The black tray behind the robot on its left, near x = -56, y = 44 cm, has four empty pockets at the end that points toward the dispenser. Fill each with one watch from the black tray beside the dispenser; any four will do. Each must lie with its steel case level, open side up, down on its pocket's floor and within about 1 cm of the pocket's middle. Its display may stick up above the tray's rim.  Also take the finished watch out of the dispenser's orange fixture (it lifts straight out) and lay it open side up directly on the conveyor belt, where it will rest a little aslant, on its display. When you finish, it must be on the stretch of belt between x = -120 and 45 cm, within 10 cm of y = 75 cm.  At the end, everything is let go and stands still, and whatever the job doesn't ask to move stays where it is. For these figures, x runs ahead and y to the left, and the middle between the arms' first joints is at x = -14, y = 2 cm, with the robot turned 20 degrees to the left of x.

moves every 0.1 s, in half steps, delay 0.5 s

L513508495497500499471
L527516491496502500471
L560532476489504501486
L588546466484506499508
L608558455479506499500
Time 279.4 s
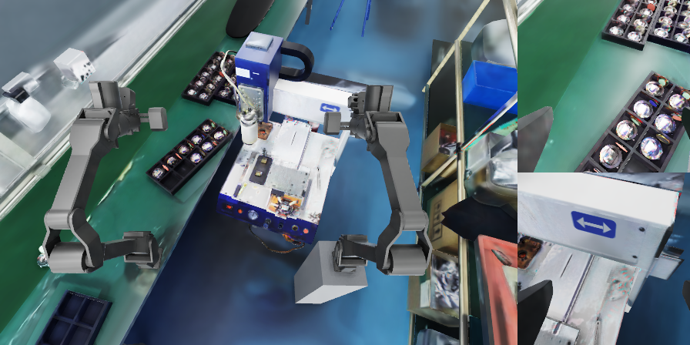C559 R566645388499565576600501500086 L414643388499562579600499502086

L616562451478508500500
L623564450479508502500
L623564450479506502500
L622562448479506502500
L623560450478508500500
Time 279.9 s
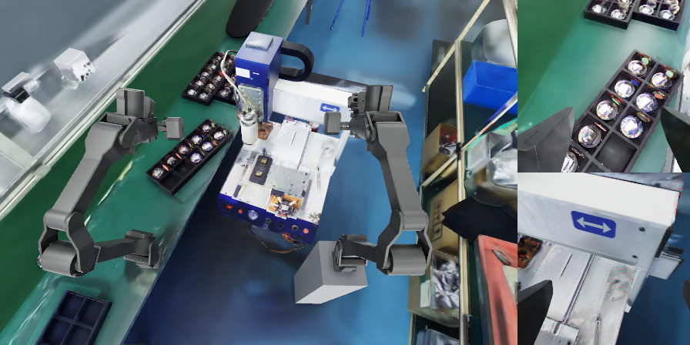C559 R566646388499565576600501500086 L428651382502569573600500498058

L624558449479508502500
L624558449477508503500
L626556448477508503500
L624556449479506502500
L626556448479506502500
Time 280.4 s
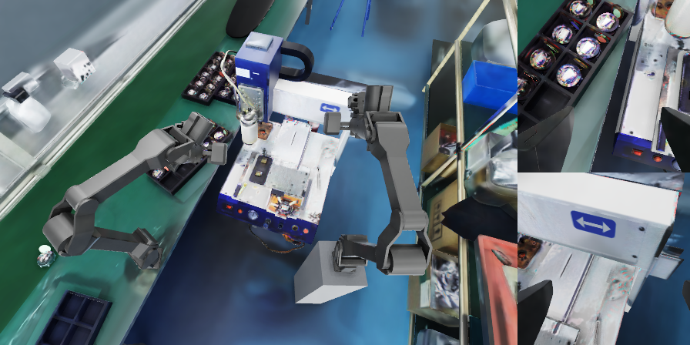C559 R566646388500566576600501500086 L459667369505581558600501491058

L626558448477508503500
L625558451478508505500
L625558451478508505500
L610554461481506503500
L597552465483506502500
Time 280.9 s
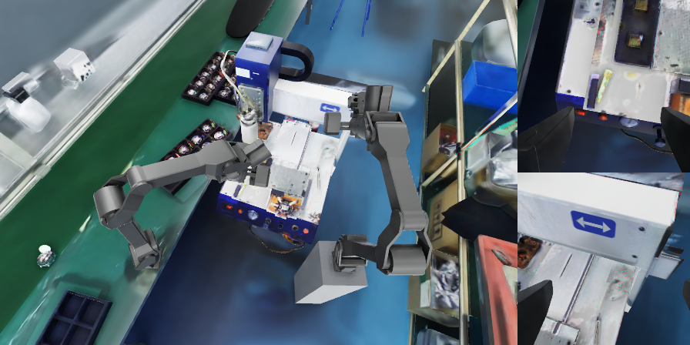C559 R566646388500566576600501500086 L494683354505592539599502484058

L564538480488504502500
L540526490492504502500
L517510498
L504502500
hold
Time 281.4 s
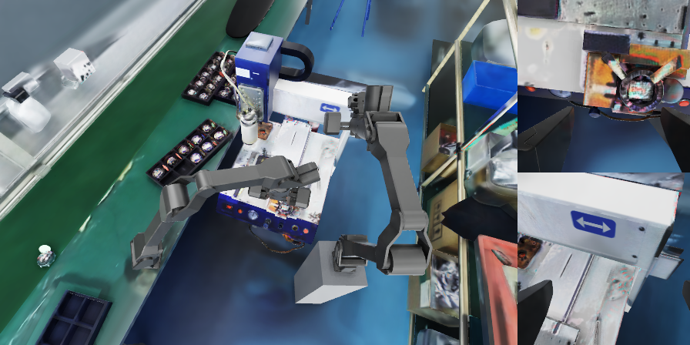C559 R566646388500566576600501500086 L520697343503597523597502478058

hold
hold
L500504504494498501500
L500508509490498503500
L495518512487496505500
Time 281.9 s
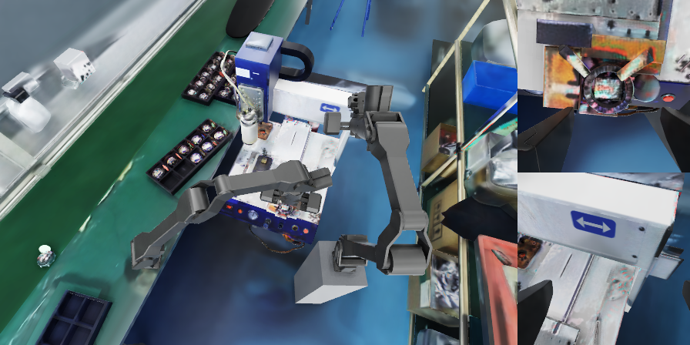C559 R566646388500566576600501500086 L527702341502598518597502476058

L496524509487498505500
L498528505492498502500
L499530503
L498536501
L499536503
L498530501
L500520500
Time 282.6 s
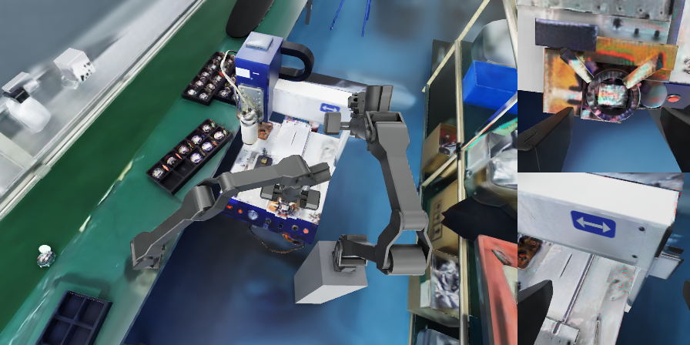C559 R566646388500566576600501500086 L526705343499600510597503478058

L500512500
L501504502
L498502501498500501479
L500500500498500501479
L500502500500500500492
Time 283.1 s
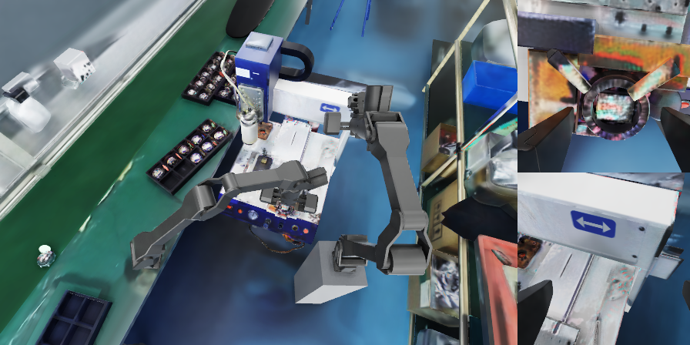C559 R566646388500566576600501500086 L526713343499600509597503478058

L500502500500500500494
L500500500500500500494
L500500500500500500494
L500496500500500500504
L500492500
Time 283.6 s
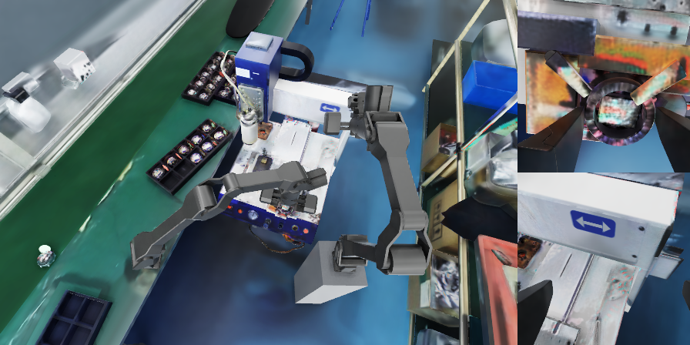C559 R566646388500566575600501500086 L526714343499600509597503478044

L500482500
L500474500
L501464502
L503460501
L502468499
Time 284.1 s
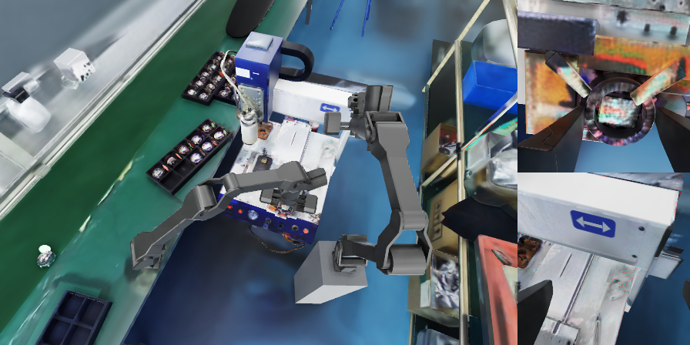C559 R566646388500566575600501500086 L526714343499600509597503478044

L500476500
L500488500
L500496500
hold
hold
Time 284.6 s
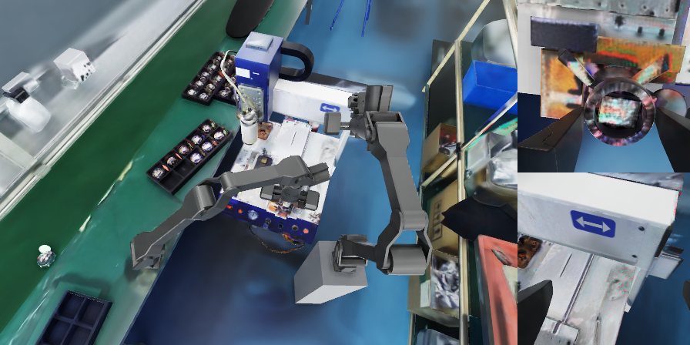C559 R566646388500566575600501500086 L526706343499600509597503478044

hold
hold
L497484504
L496470505
L466452525499496498500
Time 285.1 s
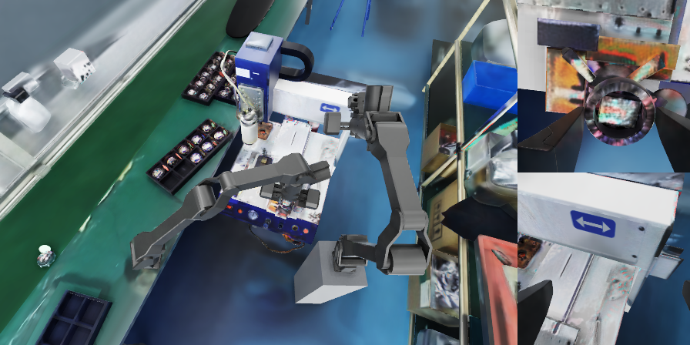C559 R566646388500566575600501500086 L526704343499600509597503478044

L433444544498492496500
L402456562499488494500
L385470569501486493500
L374488570499484494500
L372494566499484494500
L371498560499486494500
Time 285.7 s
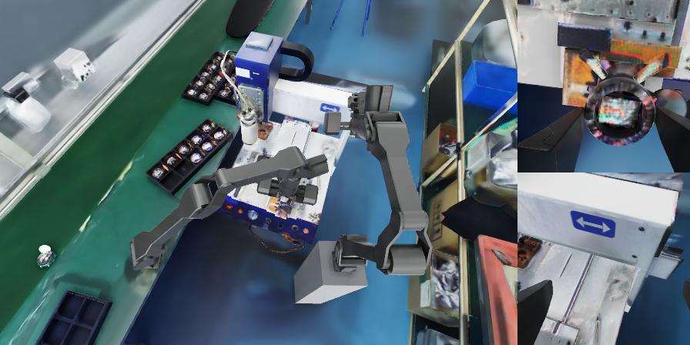C559 R566646388500566576600501500086 L521697346499600508598503480044

L368500558501486493500
L365500552501484493500
L363500549502484495500
L365498543502484495500
L362500538499486494500
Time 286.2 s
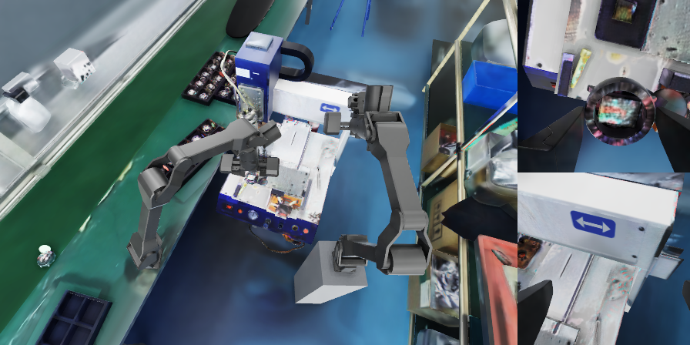C559 R566646388500566576600501500086 L492691364504600507600497493044

L361500532499486494500
L359500528501484493500
L358500522502484495500
L356500518502486495500
L356498514503486494500
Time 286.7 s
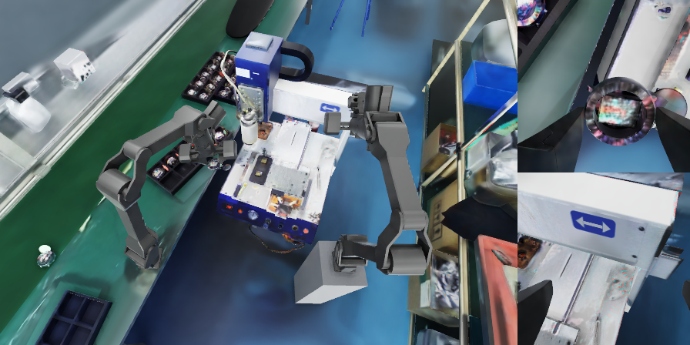C559 R566646388500566576600501500086 L458691376508599509599491507044

L355500508501484493500
L358498504501484493500
L357500498502484495500
L357500493503484494500
L355500490503484494500
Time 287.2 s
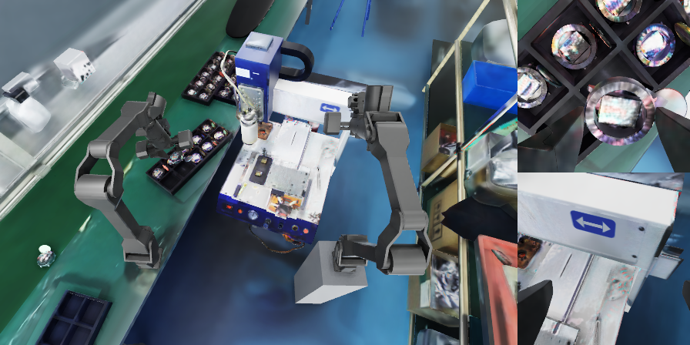C559 R566646388500566576600501500086 L418690383513598511596484521044

L357500484503486494500
L358500479502486495500
L360506474502486495500
L359512472503484494500
L374528471503484494500
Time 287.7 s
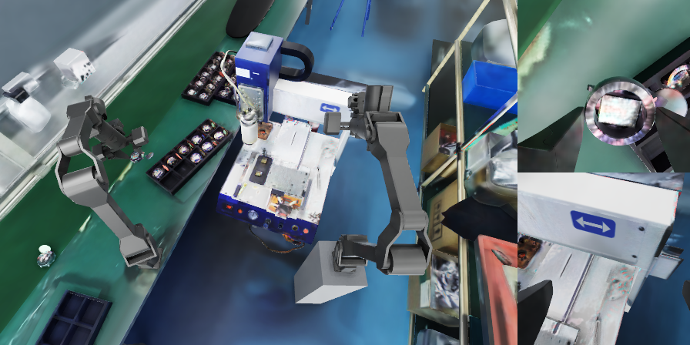C559 R566646388500566576600501500086 L385690383517597514592479534044

L386540471503486496500
L421556478501492497500
L443562485501494497500
L471560492
L487554496
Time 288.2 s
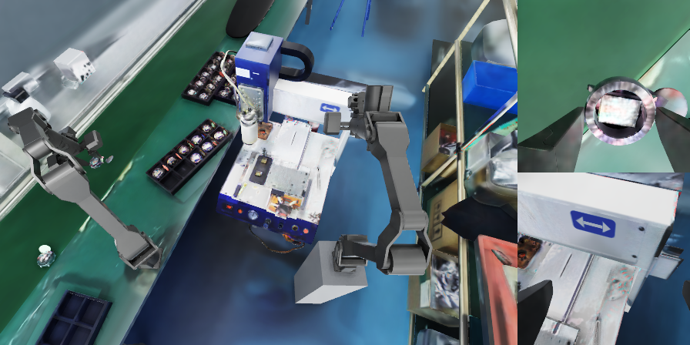C559 R566646388500566576600501500086 L346693377521596520584472547044

L496538500
L500526500
L500510500
L499504498
hold
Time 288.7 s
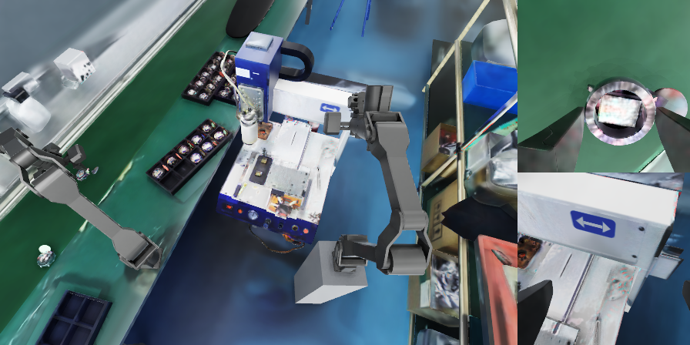C559 R566646388500566576600501500086 L334706373522595521581470551044

hold
hold
hold
L500500500503500501518
L501500502500500500518
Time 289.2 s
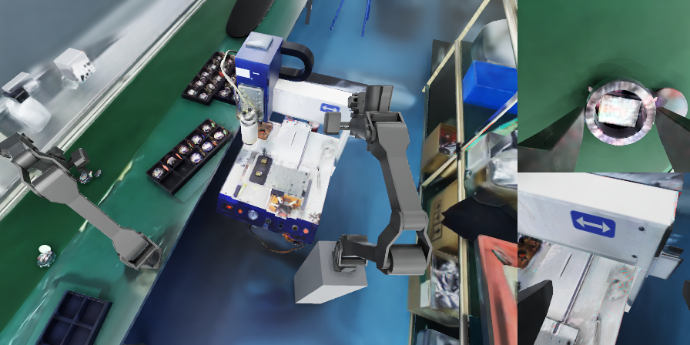C559 R566646388500566576600501500086 L334711373522595521581470550044

L500484500500500500510
L500466500
L523436501498494505460
L547412507498486510460
L591422514498480513469
L623448515496476513491
L641476519494476514507
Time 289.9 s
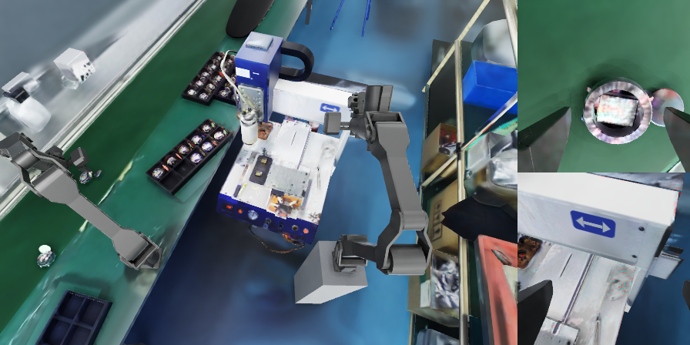C559 R566646388500566576600501500086 L334708373522595522581470550062

L643488518492476515500
L643496518492476515500
L644500517494476514500
L643508520494474514500
L641514519492474515500
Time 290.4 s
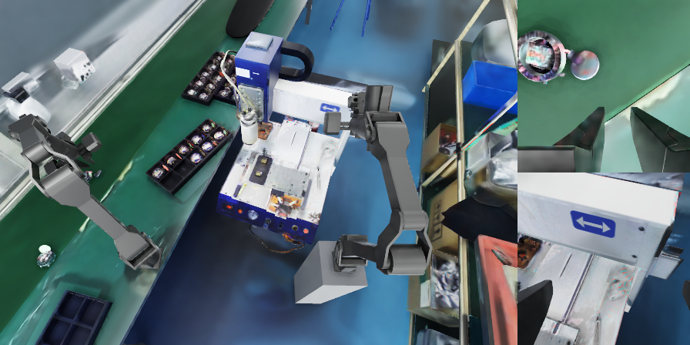C559 R566646388500566576600501500086 L353693377510597521576479562017

L625520514493478513500
L608524513494480510500
L573520510495488507500
L544512506497496504500
L517506502
